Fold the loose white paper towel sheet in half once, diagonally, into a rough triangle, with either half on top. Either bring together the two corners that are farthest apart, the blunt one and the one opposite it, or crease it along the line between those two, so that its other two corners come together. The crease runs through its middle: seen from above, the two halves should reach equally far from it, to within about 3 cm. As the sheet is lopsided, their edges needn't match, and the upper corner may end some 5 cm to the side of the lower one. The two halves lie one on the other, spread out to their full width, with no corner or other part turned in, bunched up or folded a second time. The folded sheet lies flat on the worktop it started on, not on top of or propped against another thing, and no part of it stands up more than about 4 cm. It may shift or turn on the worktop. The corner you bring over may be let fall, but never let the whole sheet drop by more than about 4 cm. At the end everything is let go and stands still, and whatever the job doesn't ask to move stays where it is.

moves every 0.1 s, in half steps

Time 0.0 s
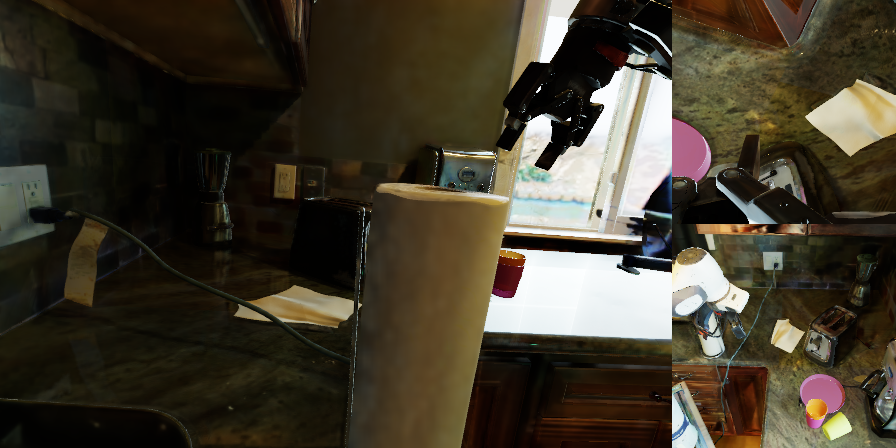C512 R564502362468593516412477458088e664447261

R475516508498502498460
R451530516498502496460
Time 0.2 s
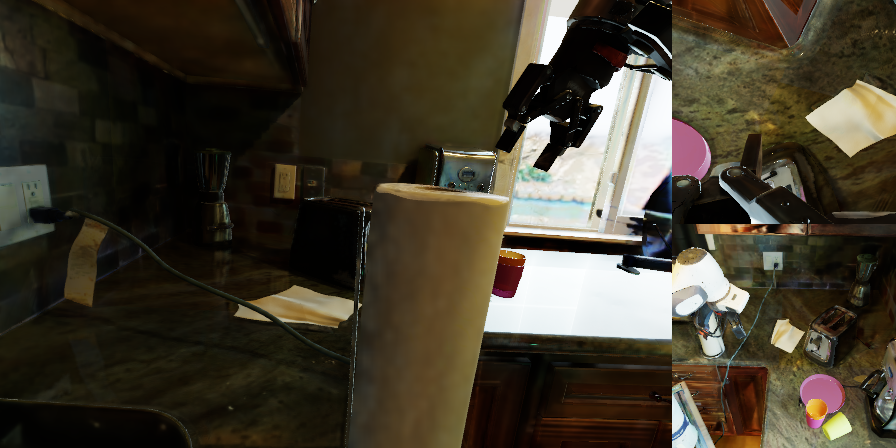C512 R563503363469594516412478458081e663446262

R428544524497504494460
R432540522496504496460
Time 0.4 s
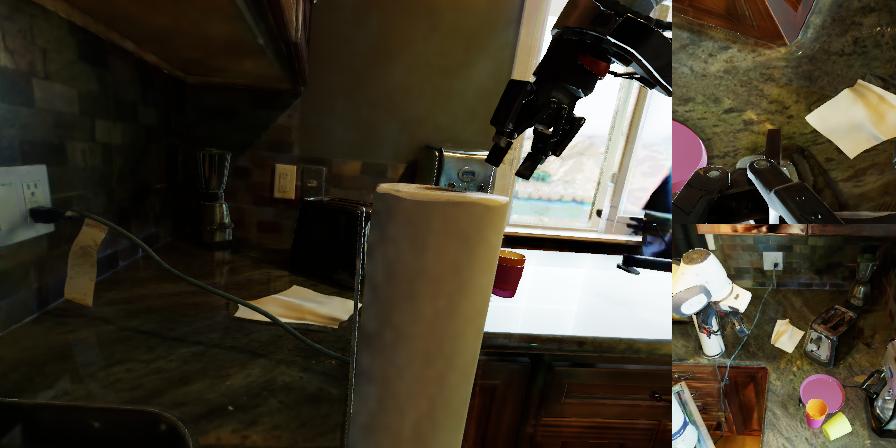C512 R559506364470594517412479458061e660443264

R426540526494504496469
R419536527492504495479
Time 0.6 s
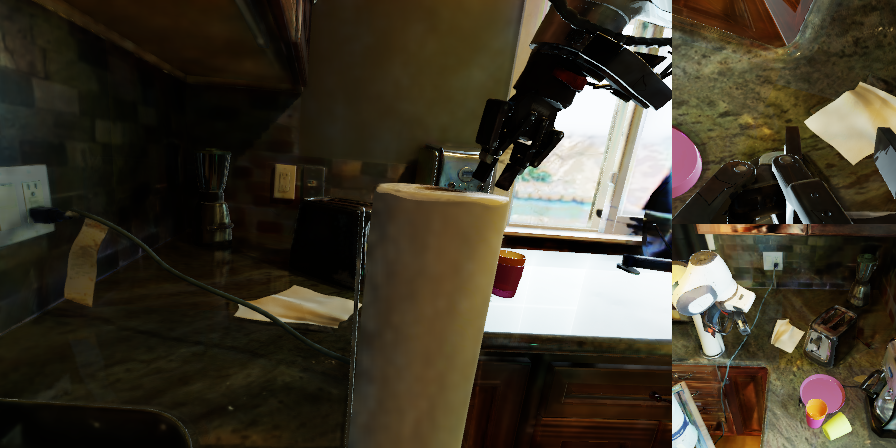C512 R556509365472595516411480459047e657440267

R409538531492506495488
R422530526494504498500
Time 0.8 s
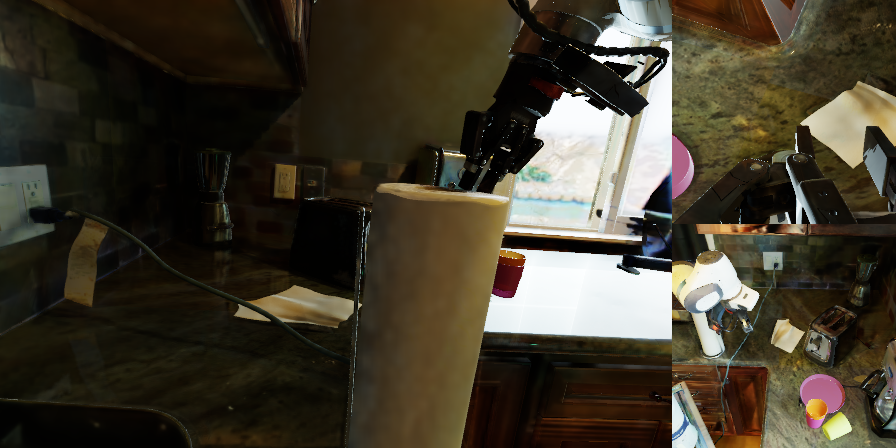C512 R550513367473595515410482460035e652435273

R419532527494504496500
R417534529494506496500
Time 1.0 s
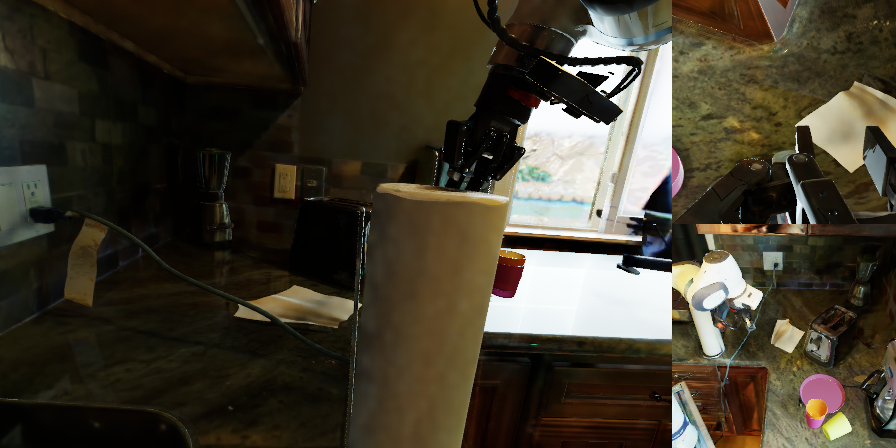C512 R546515368475596514410482460035e648433276

R409538533494506496500
R425532530494506496500
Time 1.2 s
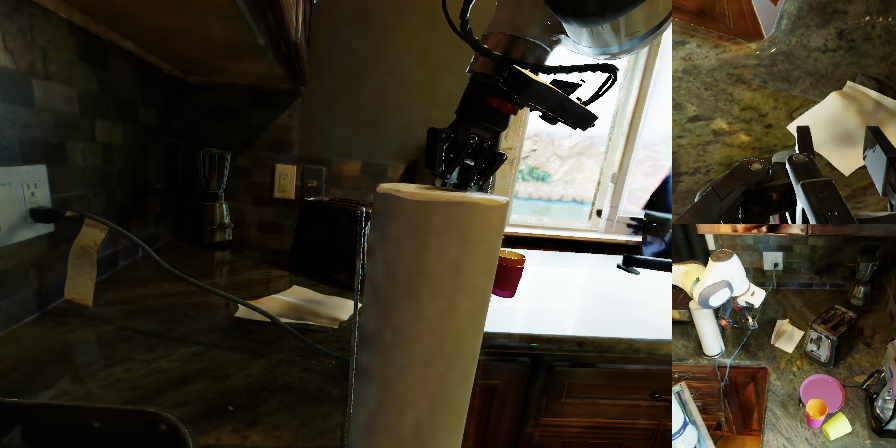C512 R539519369476596513410483461035e642429282

R425534536494506496500
R422536540497506494500
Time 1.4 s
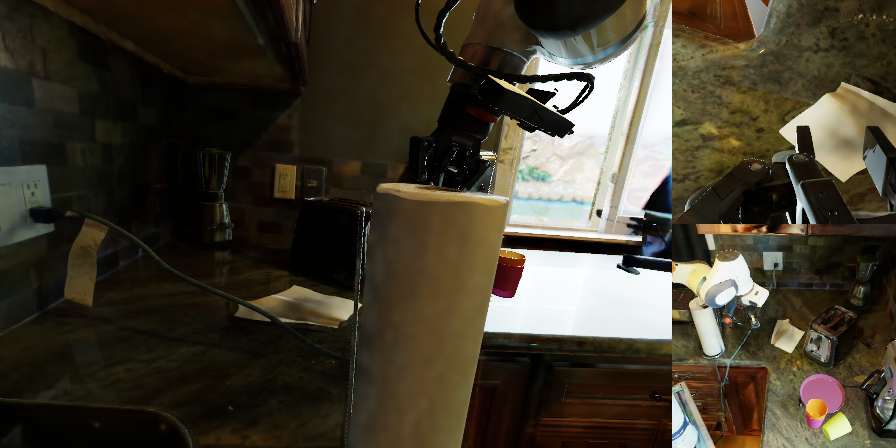C512 R536521370477597512409483462035e638428286

R416540543497506494500
R429534536499506494500
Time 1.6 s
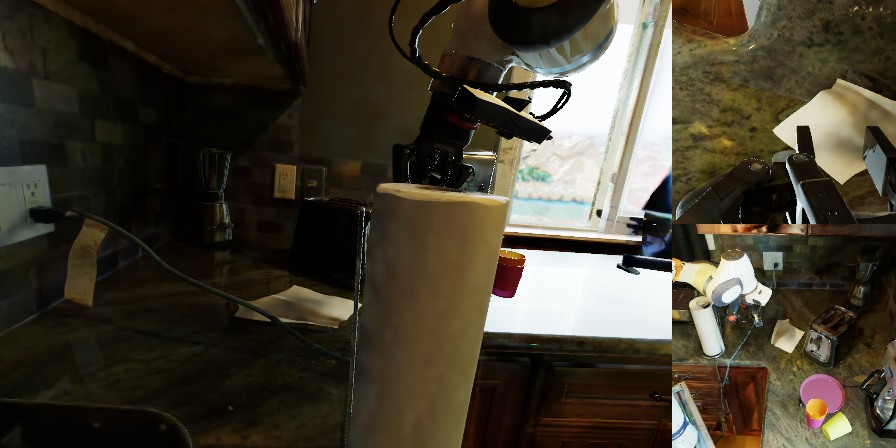C512 R531524371478597511409484463035e633426291

R425536538496506496500
R420538540497506494500
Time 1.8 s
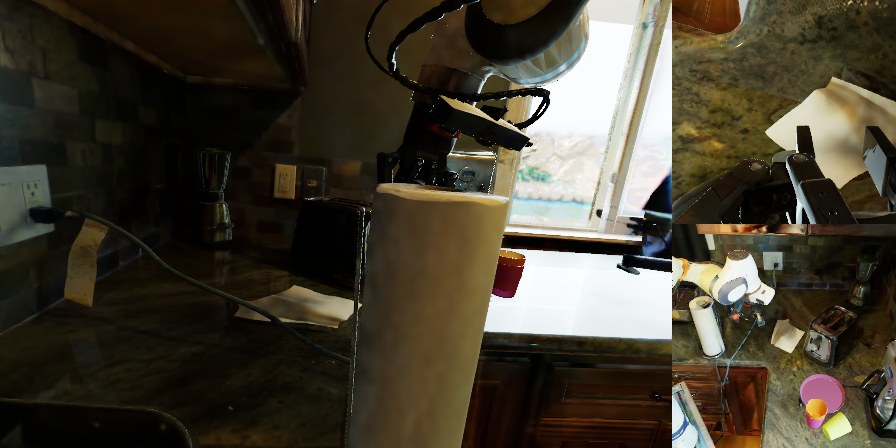C512 R525528373480598510408485464035e627425298

R414542543497506494500
R427534538498504496500
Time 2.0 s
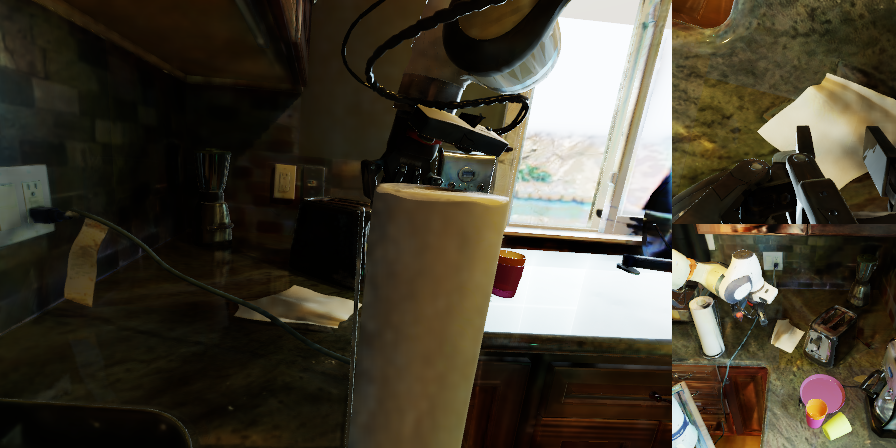C512 R520531375482598510407487465035e622425303

R423536538498504496500
R420538540496506496500
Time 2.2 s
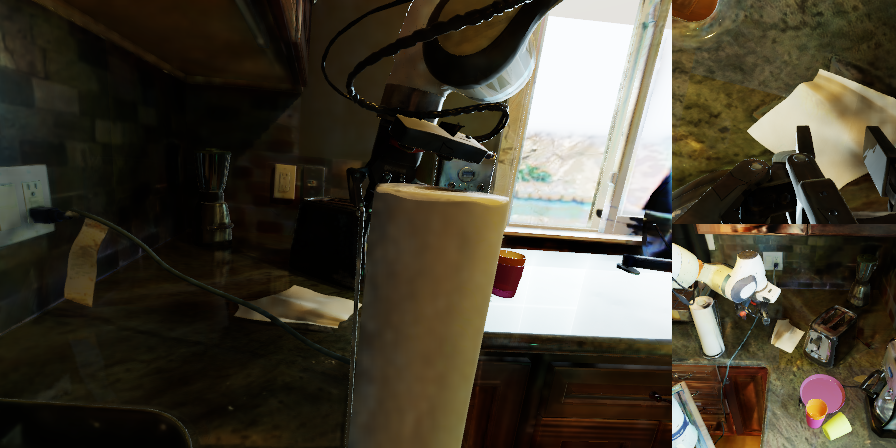C512 R516534377484598509407488465035e617426309

R412542539496506496500
R425534534496506498500
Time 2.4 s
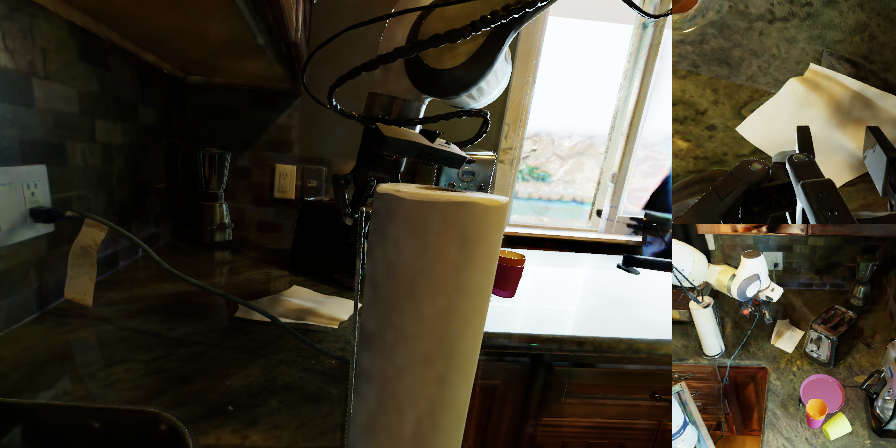C512 R510538378485599509407489466035e613427314

R423538536496506496500
R419540537496506496500
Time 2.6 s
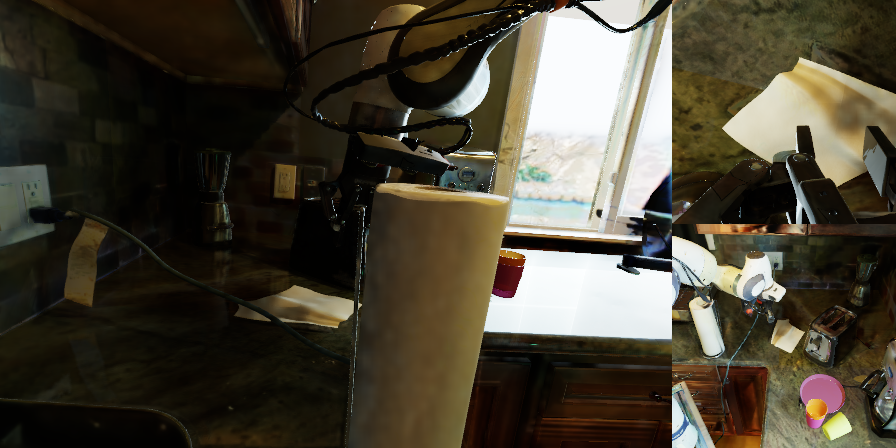C512 R506541380486599508406489467035e609429320

R412542539497506494500
R425536530496504496500
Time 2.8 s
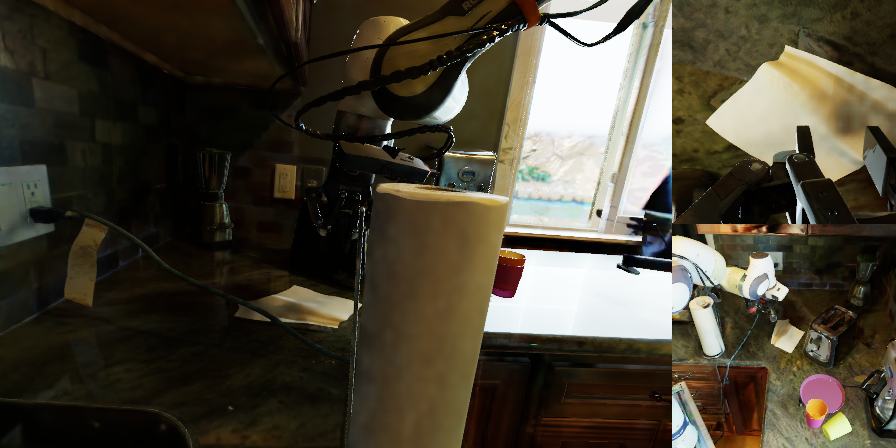C512 R502543382487599508406490468035e605431324

R425538528495504494500
R425540530495506492500
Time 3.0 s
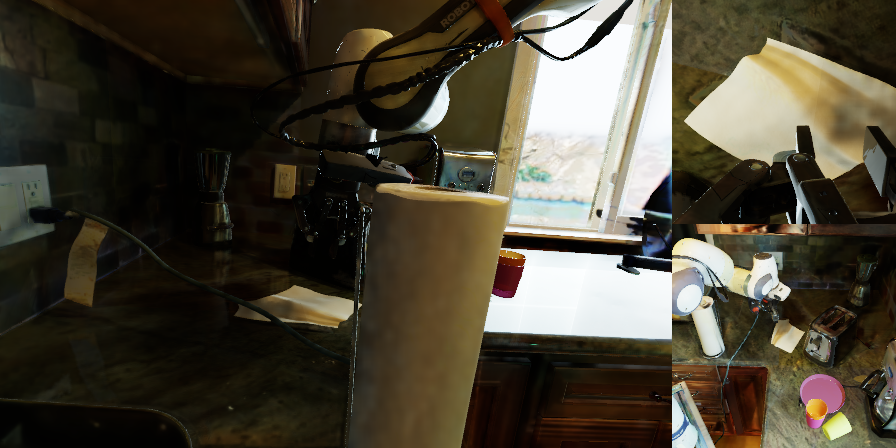C512 R497547384487599507406490468035e601433329

R419542531495506490500
R431534528497506492500
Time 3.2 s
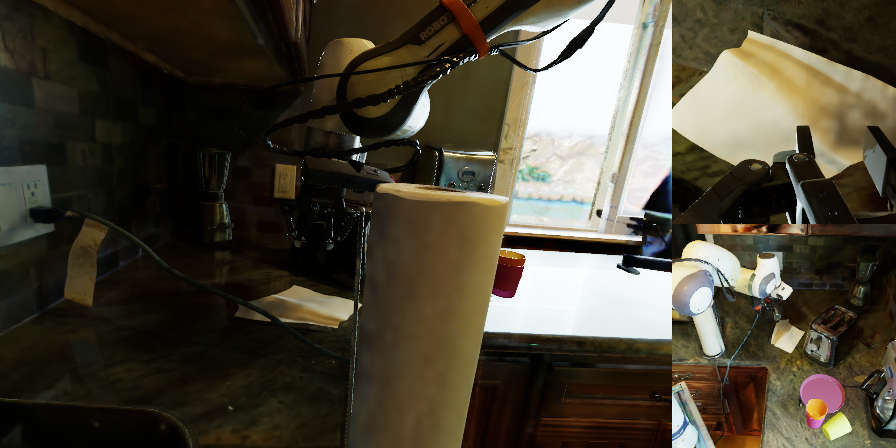C512 R490550385489599506405491469035e596438334

R429538532495506492500
R429542536497506490500
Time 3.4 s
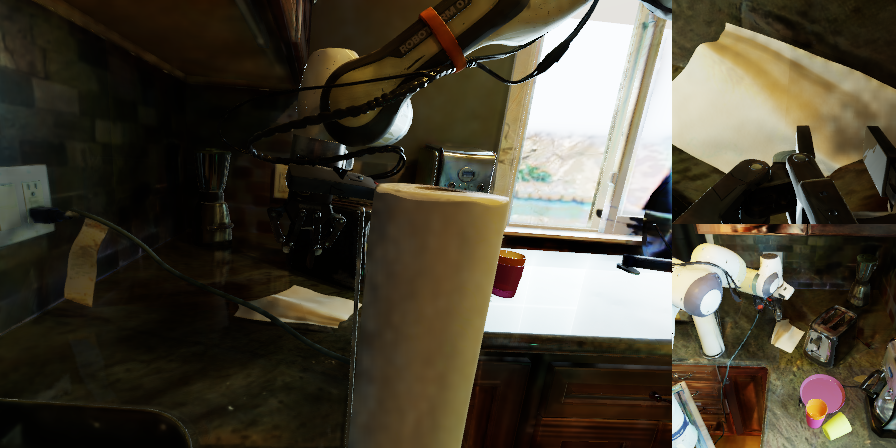C512 R485554386490599505405492470035e592442337

R422544540497506490500
R433536533497506492500
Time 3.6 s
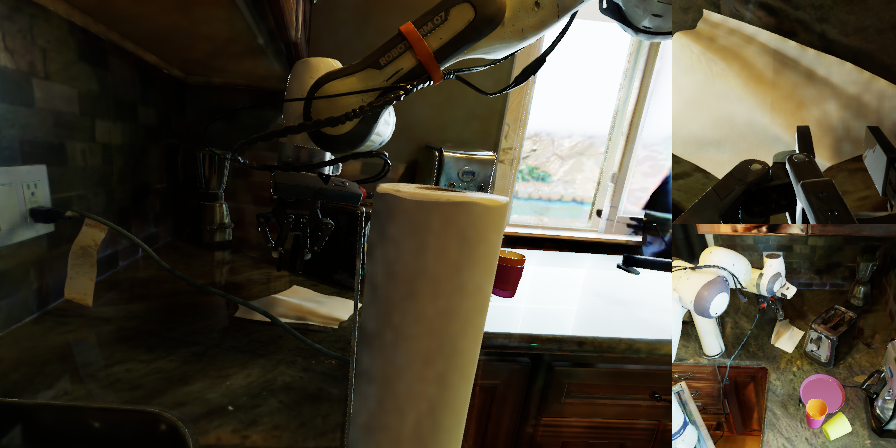C512 R481557388491600504405493471035e587446340

R431540532497506492500
R429542536497506490500
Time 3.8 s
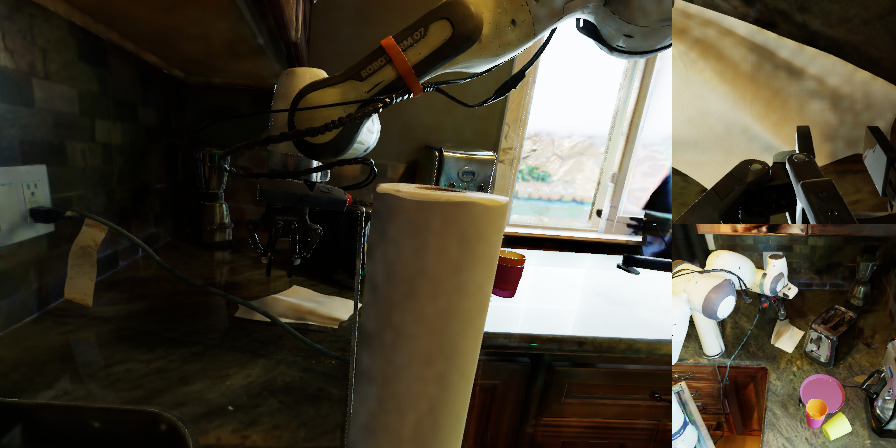C512 R476560389493600502404494471035e583451343

R425544538497506490500
R433538535499506490500
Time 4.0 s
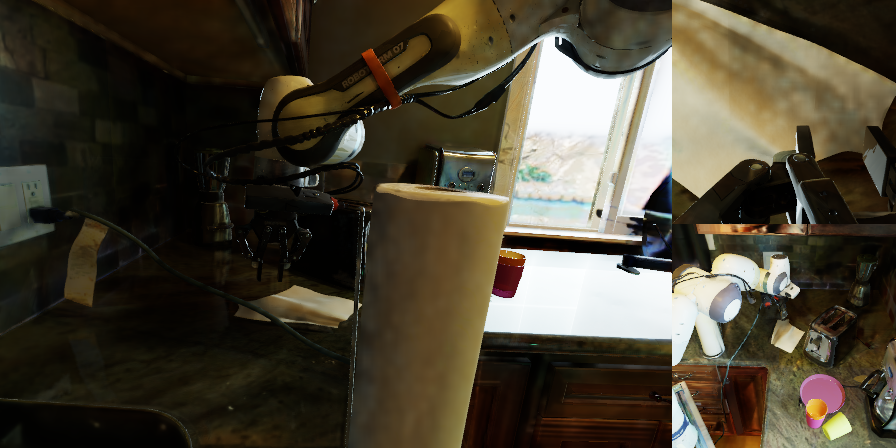C512 R471563391494600501404495472035e578456345

R437536533499506492500
R445532530501504492500
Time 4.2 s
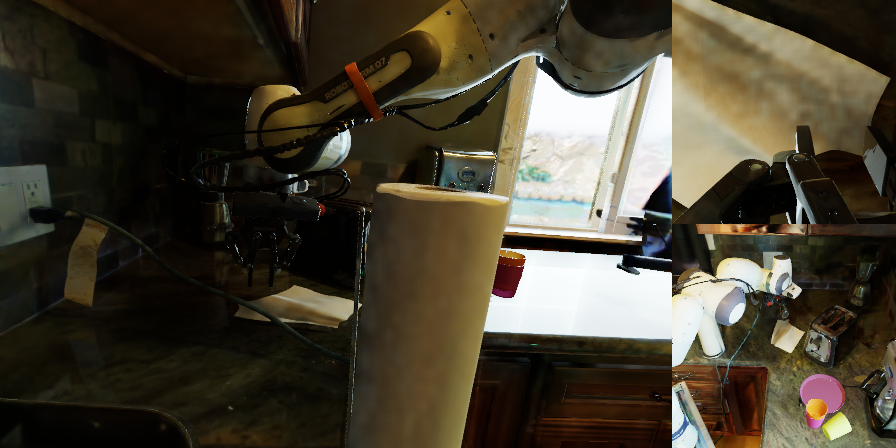C512 R468566392495600501404496473035e575461346

R452526528501504492500
R460520527501504492500
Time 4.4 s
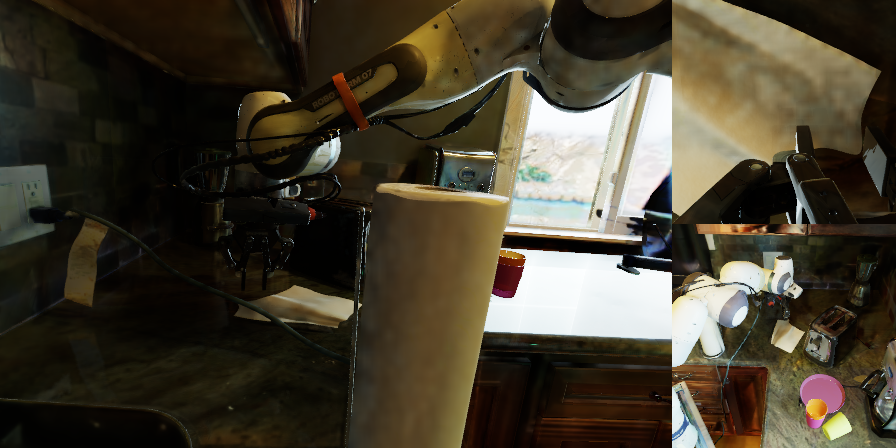C512 R465569393496600500404497473035e572466347

R466514523500504494500
R472510522500504494500
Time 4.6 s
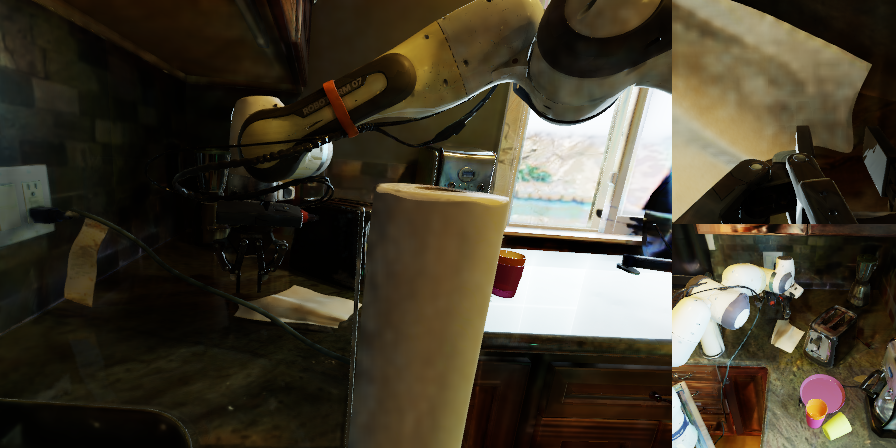C512 R462571394497600500404497473035e569471348

R478508520500504494500
R480506518502504494500
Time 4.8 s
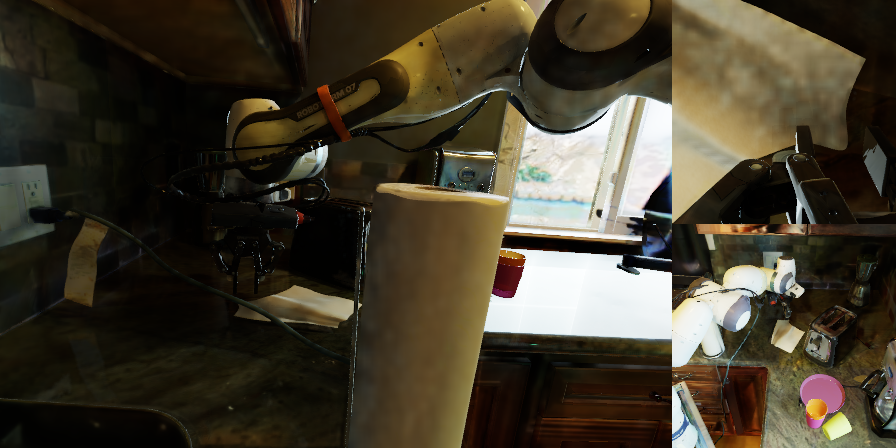C512 R460572395498600499404498474035e568474348

R482506519502504494500
R483506517502502494500
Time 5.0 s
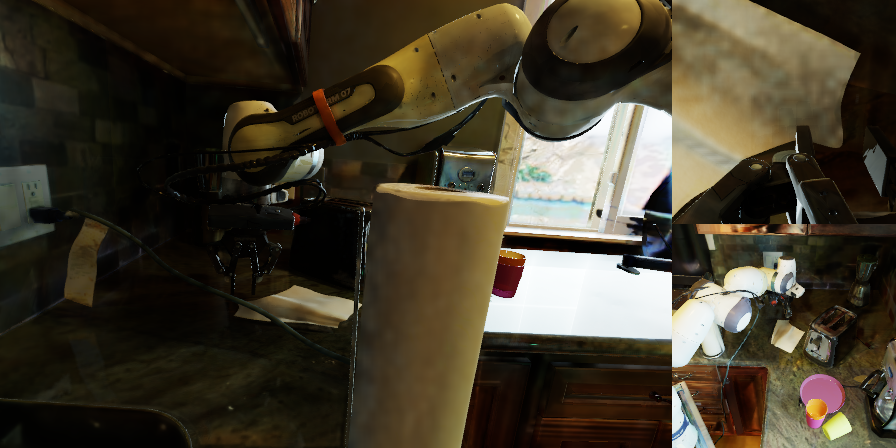C512 R459572395498600499403498474035e567476348

R487504515
R491500513
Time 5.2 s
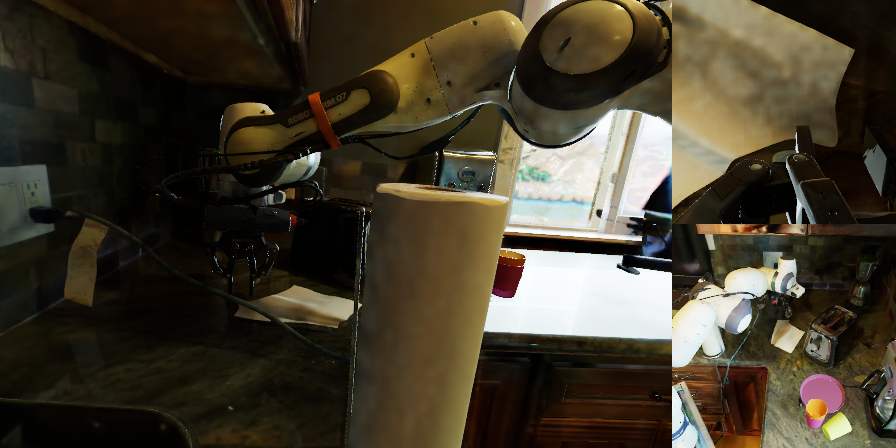C512 R458573395499600499403498474035e565478348

R497496512
R501494512
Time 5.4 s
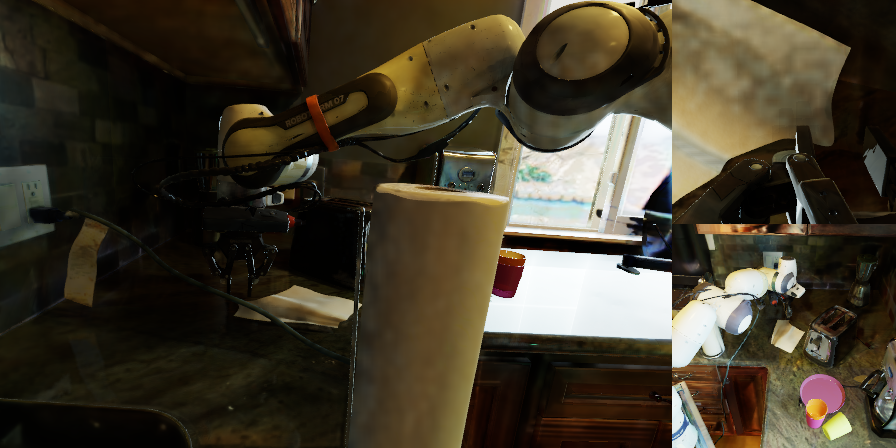C512 R457574396498600499403498474035e565480348

R503492510
R503492510
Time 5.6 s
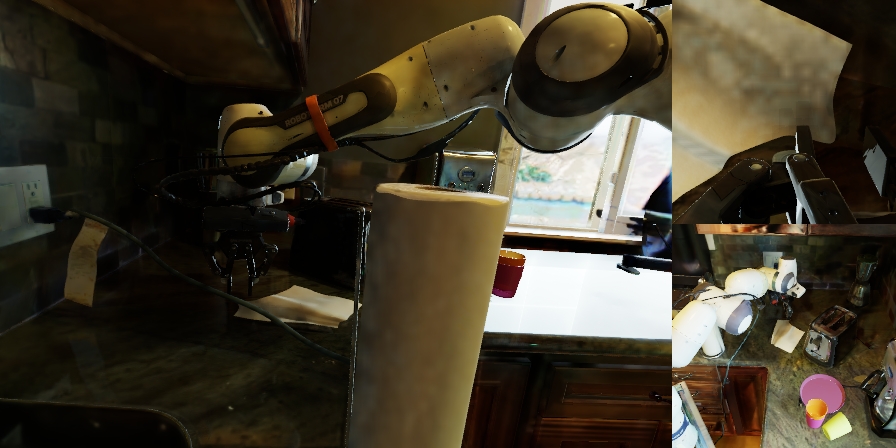C512 R457574396499600499403499475035e565480348

R501494508
R500498504
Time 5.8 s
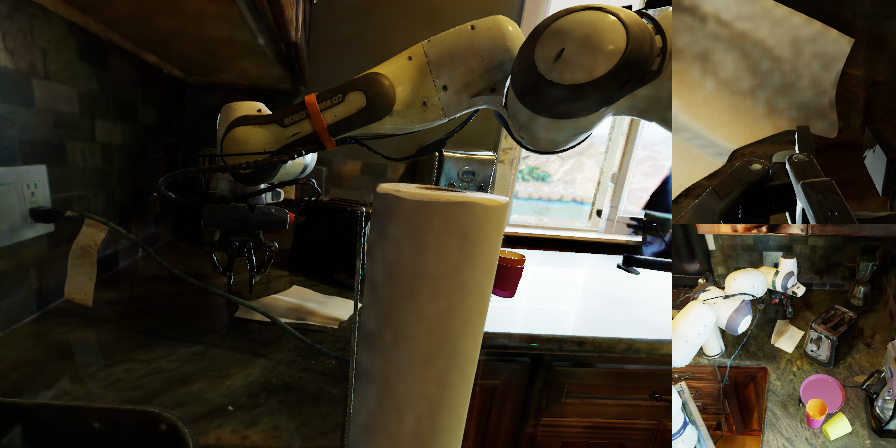C512 R457573397500600500403500475035e564480348

hold
hold
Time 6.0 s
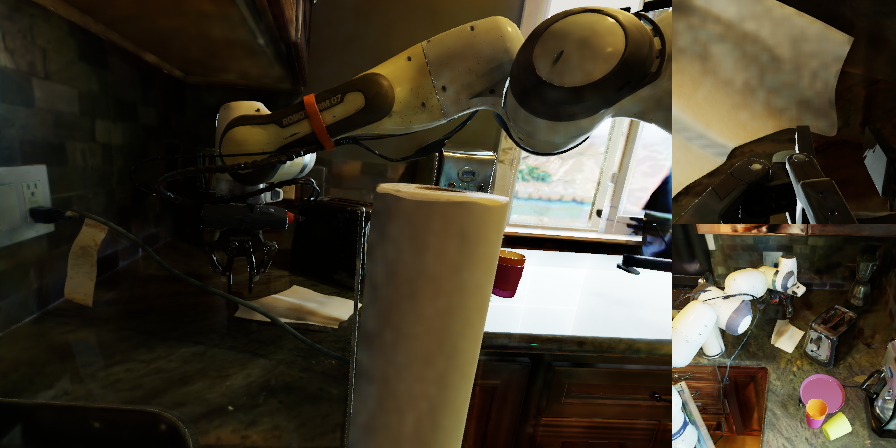C512 R457573397500600500403501475035e564481347

hold
hold
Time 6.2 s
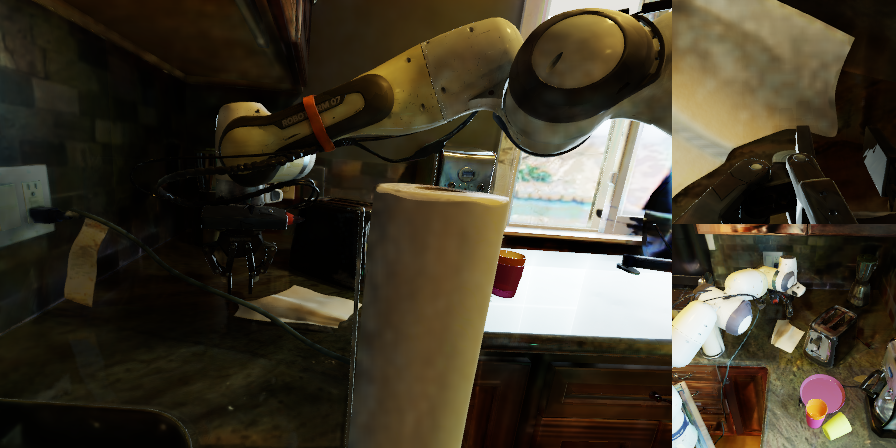C512 R457573397501600500403501475035e564481347

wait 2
R502504498500502500500
R502510498
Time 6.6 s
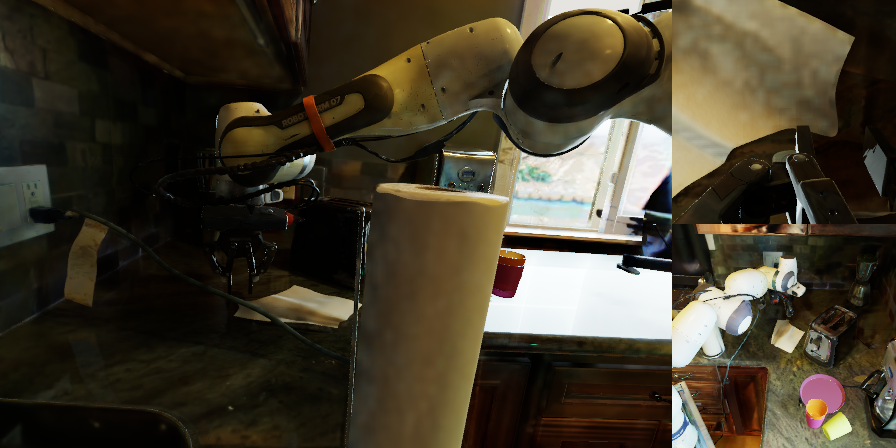C512 R457573397501600500403501475035e564481347

R502512498500504500500
R502518498
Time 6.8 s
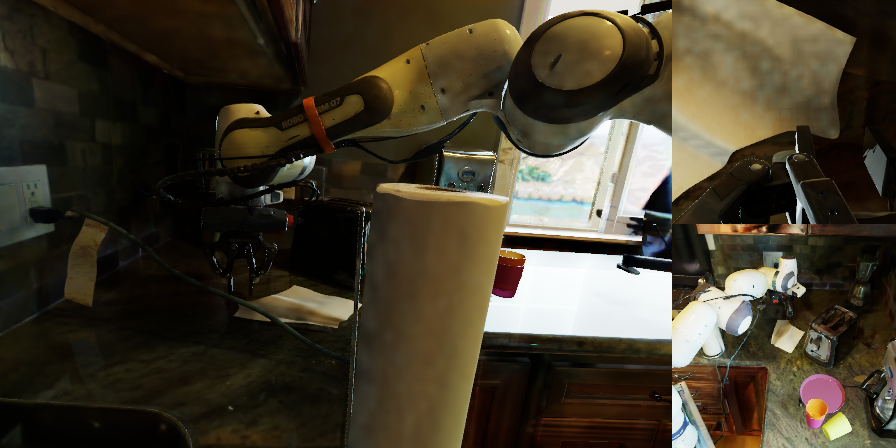C512 R458574397501600500403501476035e564482348

R500520498
R498520498
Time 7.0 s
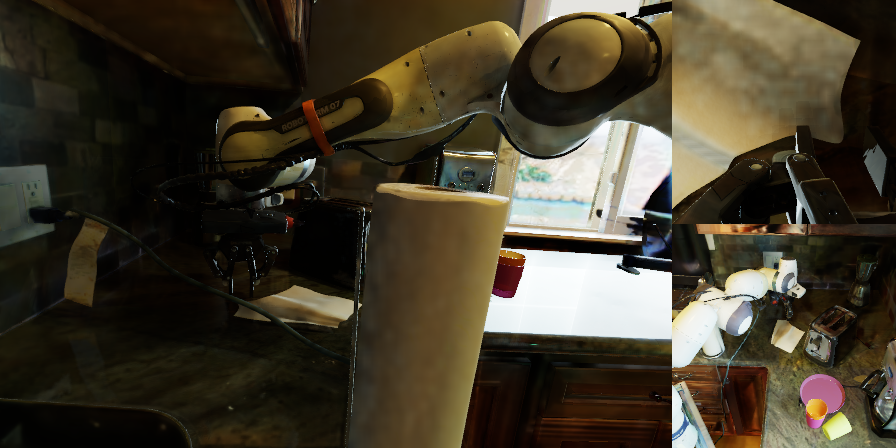C512 R458575397502600500403501476035e564482348

R496520498
R496520500
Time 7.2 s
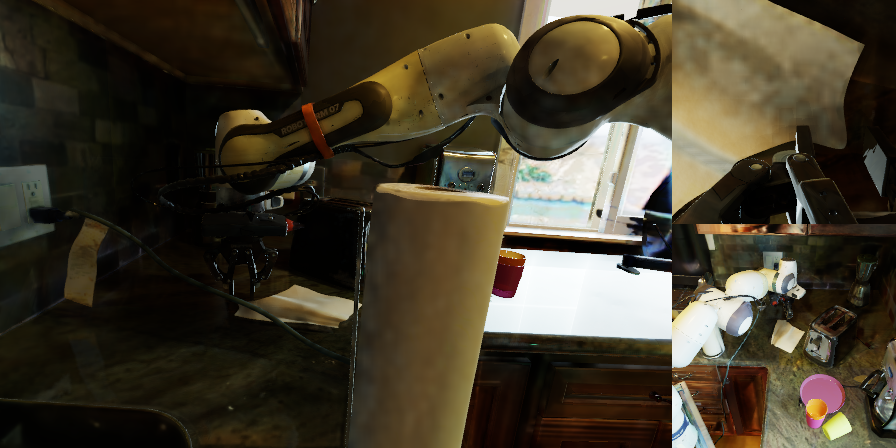C512 R458576397502600499403502476035e563483348

R494518501
R494518501
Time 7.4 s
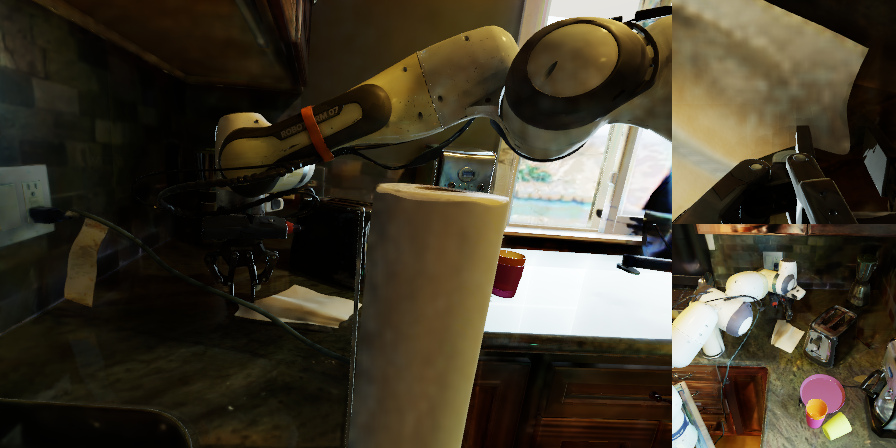C512 R459578396503600499403502476035e563483348

R492520503
R490520503501500506500
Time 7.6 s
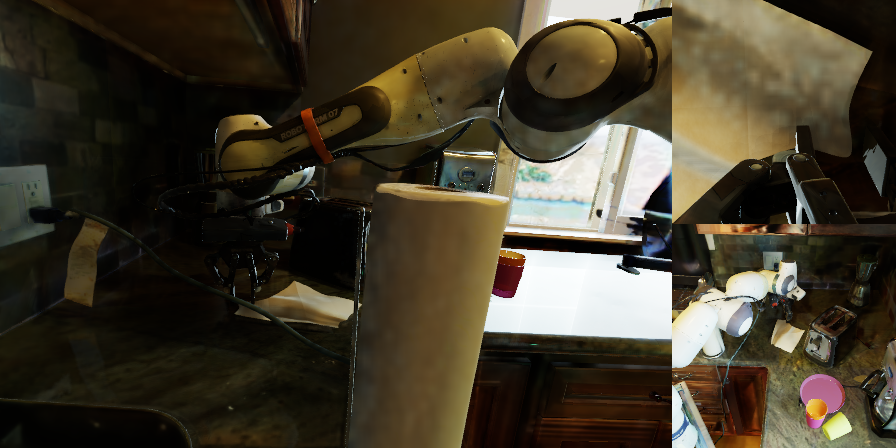C512 R459578396503600499403503476035e563483348

R490522503501500506500
R490528503501500506500
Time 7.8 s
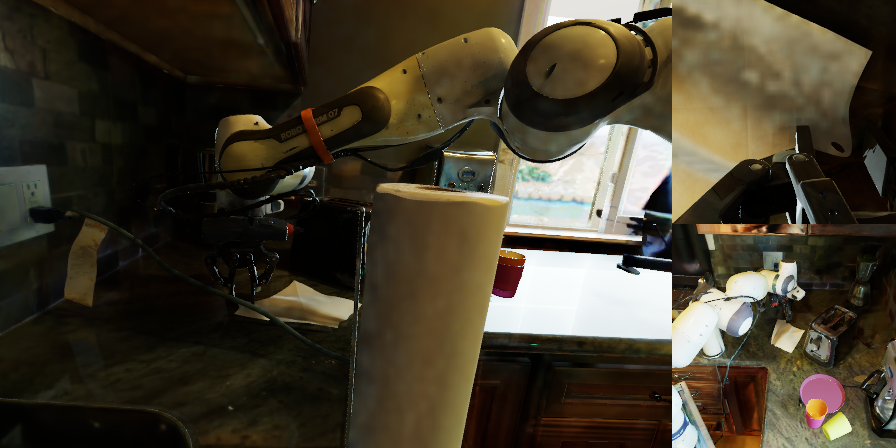C512 R459578397503600499403502476035e563483348

R490532503
R500500500500500500500
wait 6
R500500498500500500465
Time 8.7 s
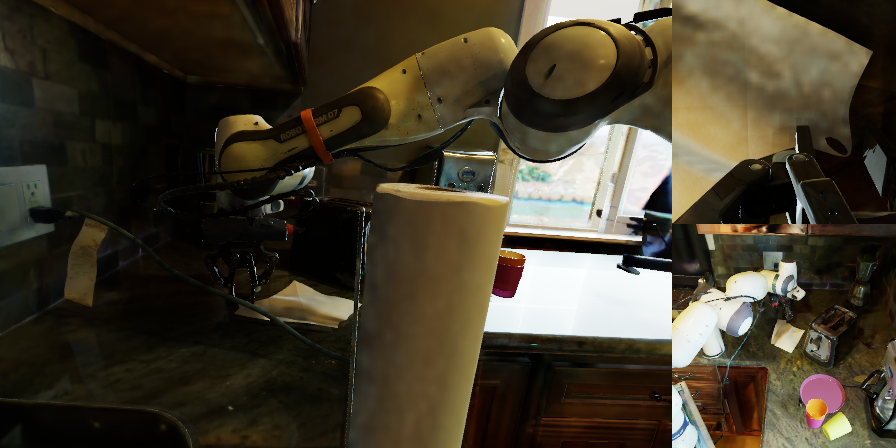C512 R459578397503600500403503476035e563483348

R500500498500500500465
R500500498498500500468
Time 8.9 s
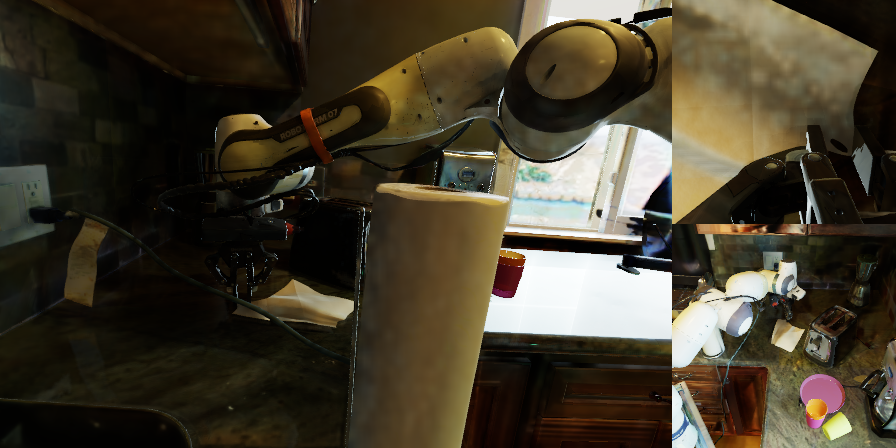C512 R459578397503600500403503476023e563483348

R500502498498500500477
R502504498498500500487
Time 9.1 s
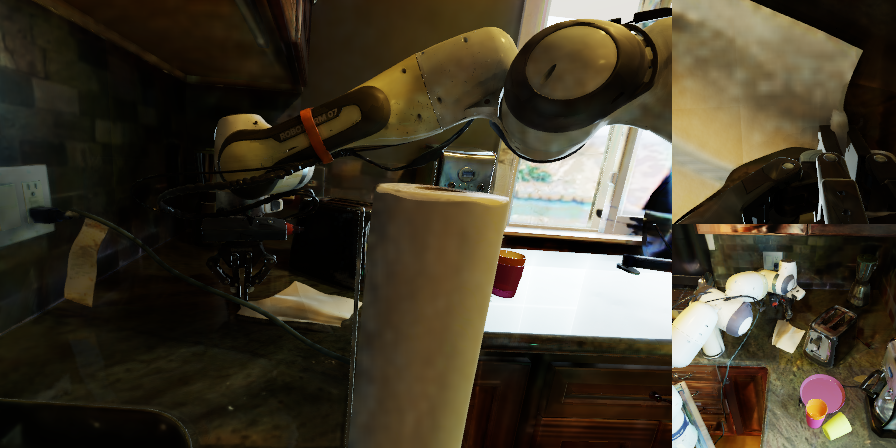C512 R459578397503600500403503476009e563483347

R500502500498500502491
R500502500498500502491
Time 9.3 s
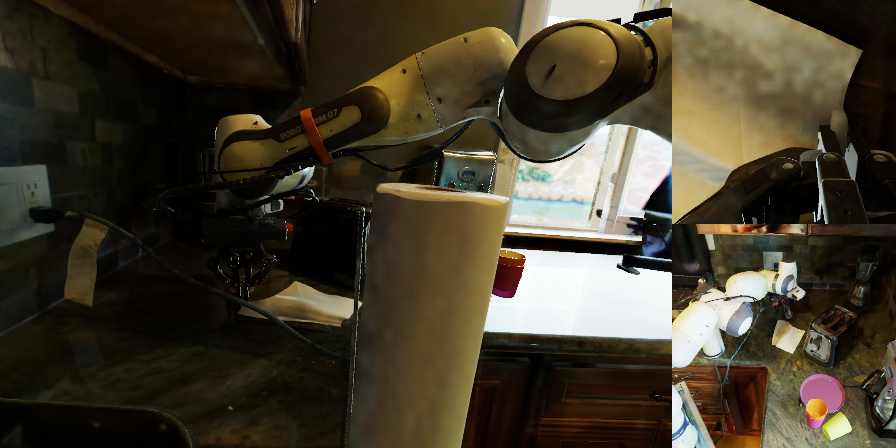C512 R459578397503600500403503476009e563484347

R500502500500500502491
hold
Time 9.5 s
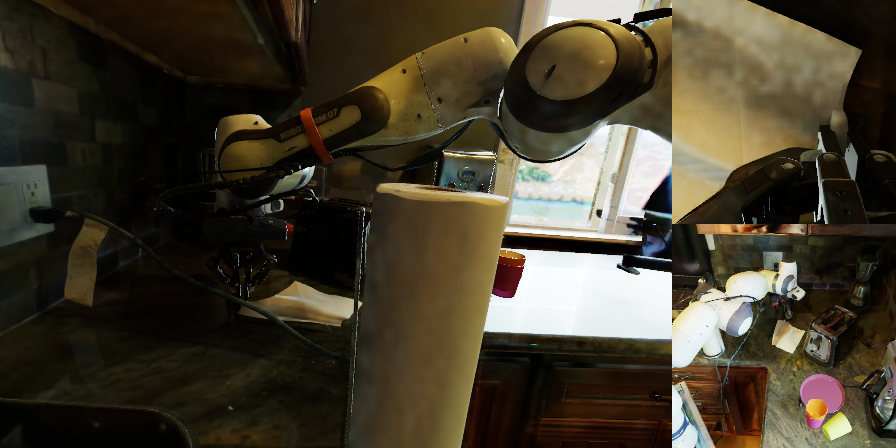C512 R459578397503600499403503476009e563484347

hold
hold
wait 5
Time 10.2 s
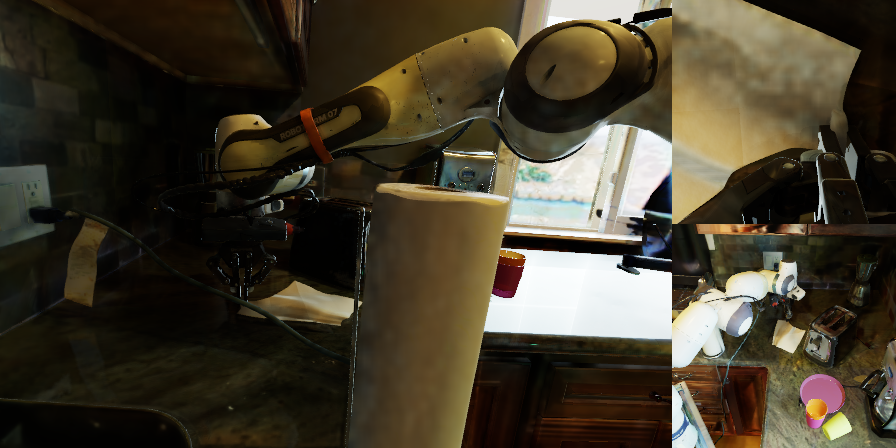C512 R458578397502600500403502477009e563484348

hold
hold
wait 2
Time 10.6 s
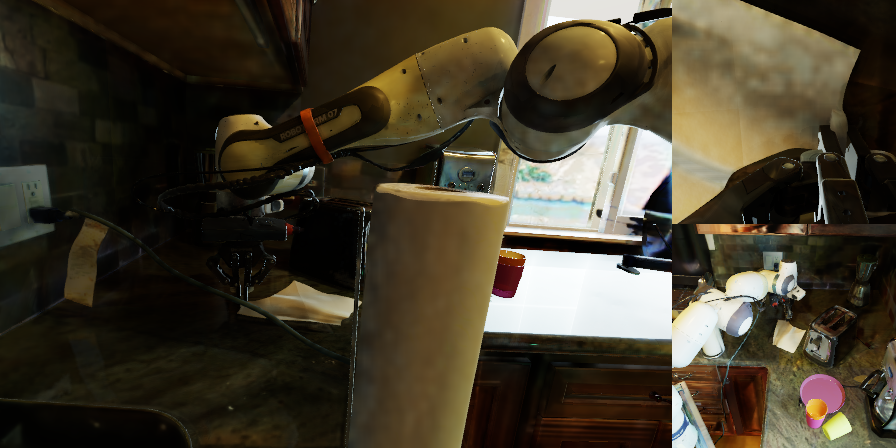C512 R458578397502600500403502477009e563483348

hold
hold
hold
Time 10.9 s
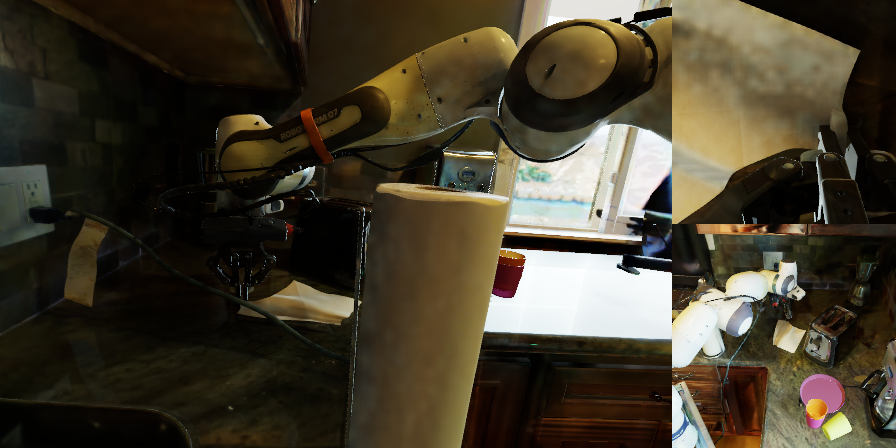C512 R458578397502600500403502476009e563483348

hold
R508458499499502510491
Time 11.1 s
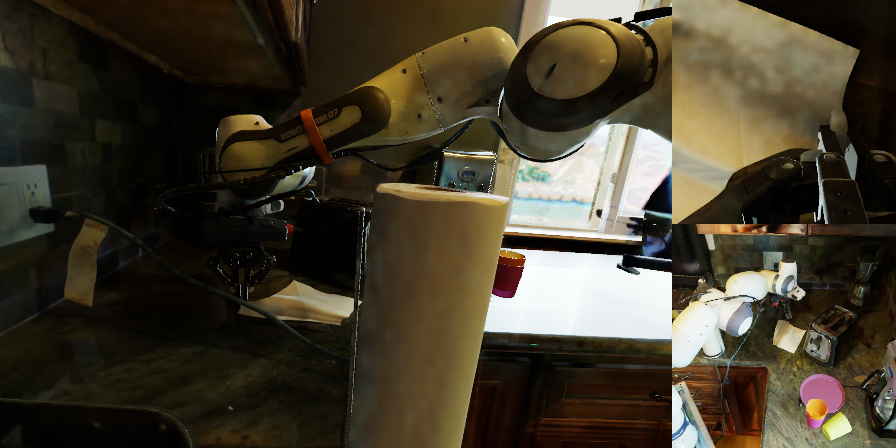C512 R458578397501600500403501477009e564483348

R516414501500506522491
R540378505500506526491
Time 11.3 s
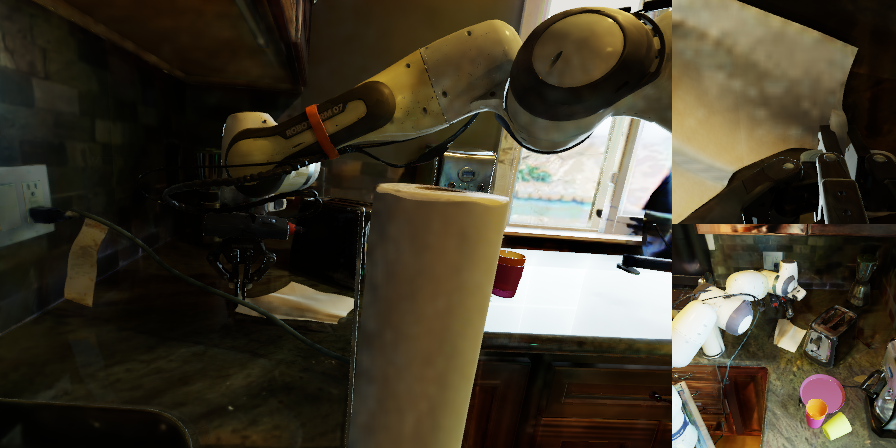C512 R457575398495600500403495478009e566478348

R568352504500504524491
R600354500500500520491
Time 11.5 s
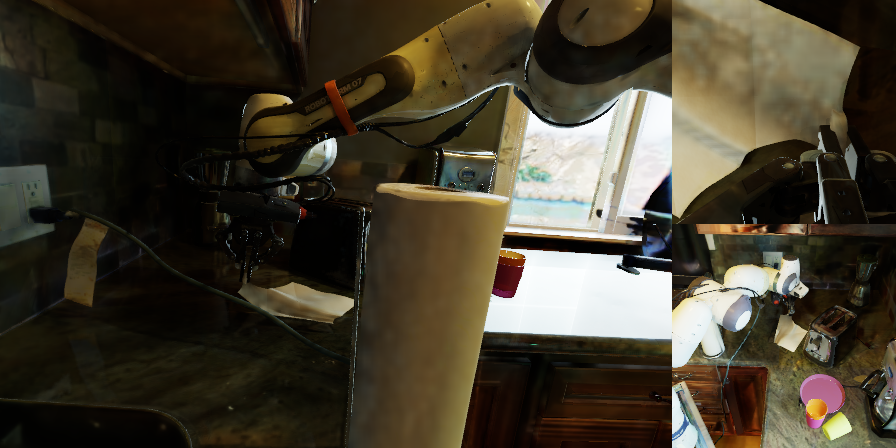C512 R460565401487599500403487480009e572468349

R623368496502496518491
R629404493503494512491
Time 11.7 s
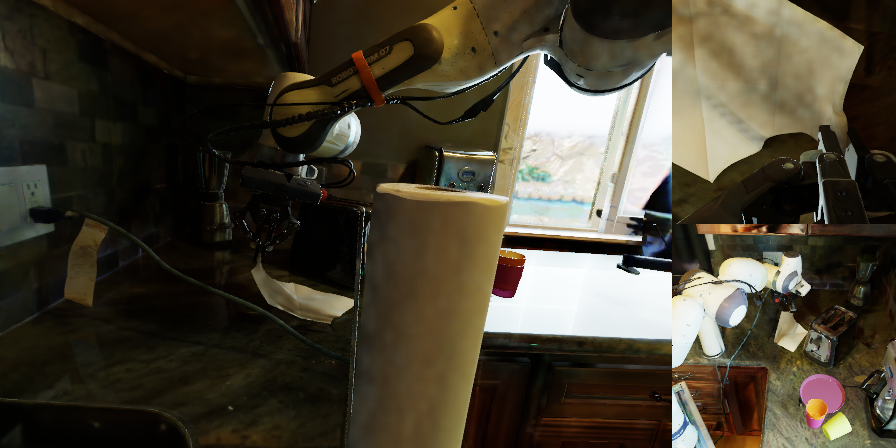C512 R467556403482598500404482481009e580458348

R627432490505494508491
R615452489506494504491
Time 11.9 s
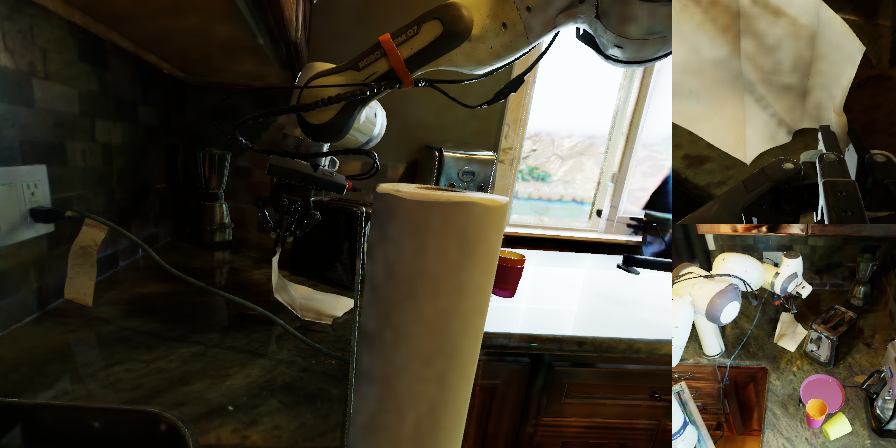C512 R476551404480598501404480480009e587450346

R607470491506494502491
R601480494506492502491
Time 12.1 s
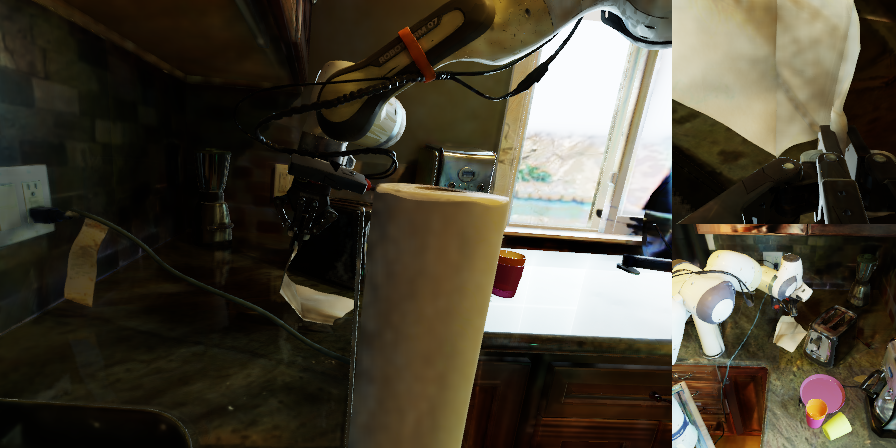C512 R484551405479598502404480480009e592445344

R595486498506492500491
R592498500508492499491
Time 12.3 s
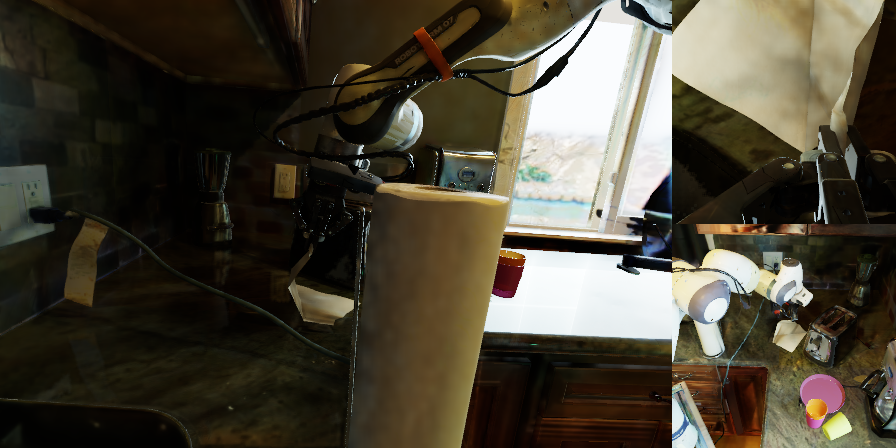C512 R491551406479598503404480479009e596442342

R588508501508494497491
R580514501508494497491
